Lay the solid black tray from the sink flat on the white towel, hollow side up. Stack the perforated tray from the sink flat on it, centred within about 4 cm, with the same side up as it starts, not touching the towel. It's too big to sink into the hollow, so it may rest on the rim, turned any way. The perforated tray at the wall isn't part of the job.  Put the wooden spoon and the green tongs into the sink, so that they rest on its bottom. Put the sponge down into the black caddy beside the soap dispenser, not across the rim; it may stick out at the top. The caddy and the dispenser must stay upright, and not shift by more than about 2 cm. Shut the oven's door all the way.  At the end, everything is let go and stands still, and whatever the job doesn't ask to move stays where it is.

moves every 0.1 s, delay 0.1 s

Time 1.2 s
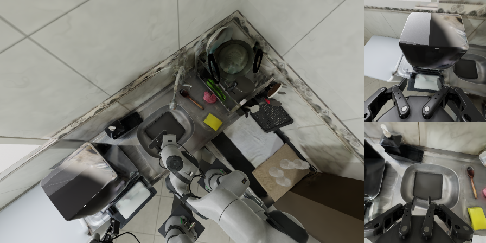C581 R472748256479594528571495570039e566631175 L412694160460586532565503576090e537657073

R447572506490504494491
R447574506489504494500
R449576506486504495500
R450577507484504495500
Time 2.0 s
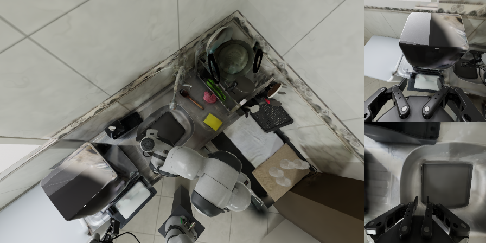C581 R449790255492600504575503566028e528640220 L412694160460586532565503576090e537657073

R483537506495501497500
R488532505497500497500
R492530504
R493530503
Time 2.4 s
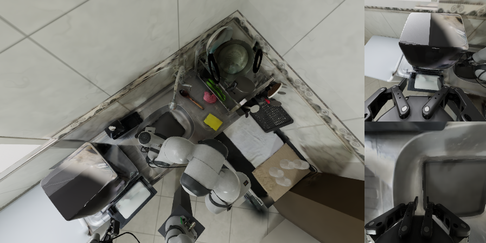C581 R445803256495600497576506564028e520650231 L412694160460586532565503576090e537657073

R494526503
R493522503
R493514503
R493507503
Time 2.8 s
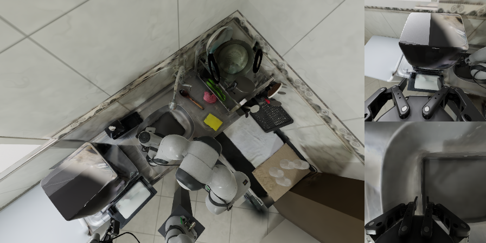C581 R445810256497600495576505565028e516655234 L412694160460586532565503576090e537657073

R494502504
R494499504
R496499503
R497500501
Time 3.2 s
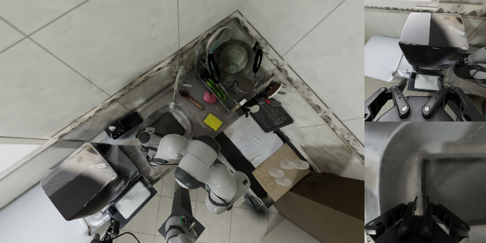C581 R444811257496600496576505565028e515656234 L412694160460586532565503576090e537657073

hold
hold
hold
hold
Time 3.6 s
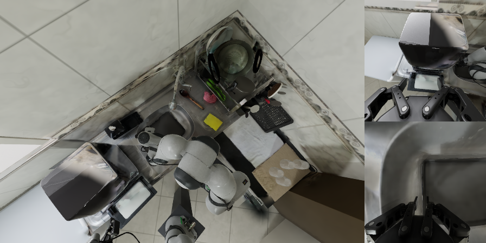C581 R443811257496600497576505565028e514656234 L412694160460586532565503576090e537657073

R501505501501500499500
R502510502502500497500
R501514502503500497500
R500515500502500497500
R499514500
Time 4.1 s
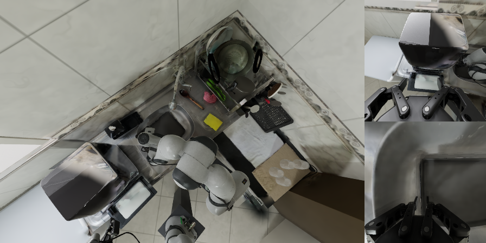C581 R444814257499600499576502565028e512657234 L412694160460586532565503576090e537657073

R499510500
R499508502
R500506502
R500505502
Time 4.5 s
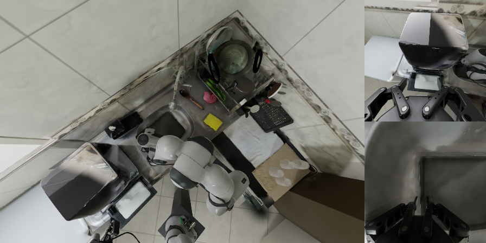C581 R444817257500600500576500565028e510660234 L412694160460586532565503576090e537657073

R499505501
R499504500
R499503500
R499503500
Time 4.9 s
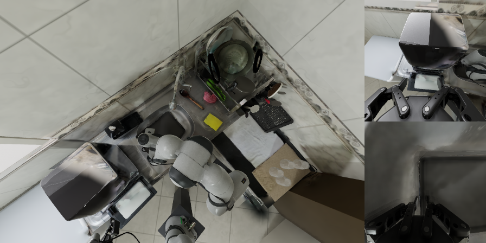C581 R444819257500600500576500565028e509661234 L412694160460586532565503576090e537657073

R500503500
hold
hold
hold
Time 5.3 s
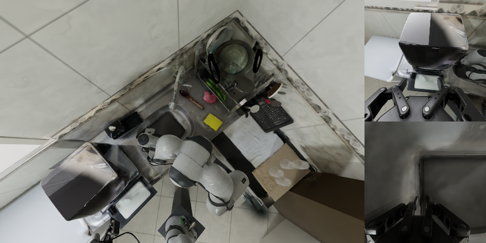C581 R444820257500600500576500565028e509661235 L412694160460586532565503576090e537657073

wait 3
R500501500500500500472
R500501500500500500472
R500501500500500500473
R500501498500500500489
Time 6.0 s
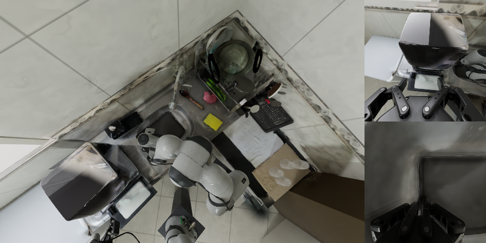C581 R444820258500600500576500565010e509661235 L412694160460586532565503576090e537657073

R501501498500500500493
R501501498500500500493
R501501498500500500493
R501501498
R501501498
R501501498
R501501498
R501495498
R501489499
R502478499
R503467500
R505455502499500501493
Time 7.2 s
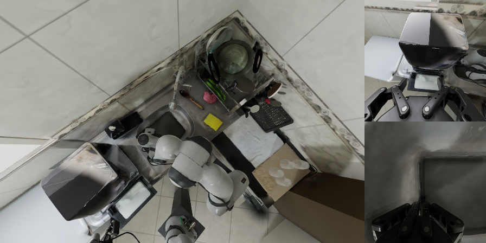C581 R444819258500600500576500565008e509661234 L412695160460586532565503576090e537657073

R508445503
R514433507497500502493
R519425509496499503494
R523419511494498505494
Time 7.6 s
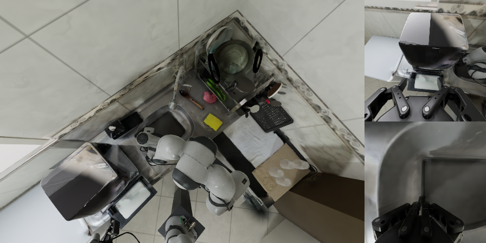C581 R442811259497600499578503563007e514656233 L412695160460586532565503576090e537657073

R527417511493498507494
R528418511491497510494
R529421509489497512495
R528421505490496512495
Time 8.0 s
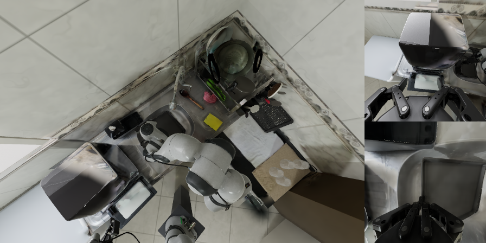C581 R445791263487599490577516561006e528645230 L412695160460586532565503576090e537657073

R527420502491496511495
R525415494494496508495
R523410488497497505495
R521409482500497502495
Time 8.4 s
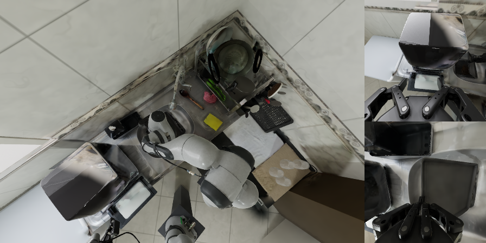C581 R450772266476595479575532558006e539637222 L412695160460586532565503576090e537657073

R519409479502497501495
R517419480503496501495
R516430482503496501495
R514447486502497502495
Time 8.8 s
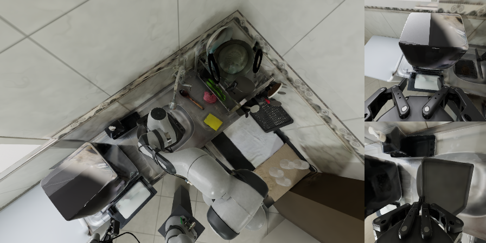C581 R453751262476595478574532559006e543631204 L412695160460586532565503576090e537657073

R511460489501497503495
R508473491500497503495
R506480491500497503495
R504484491500497503495
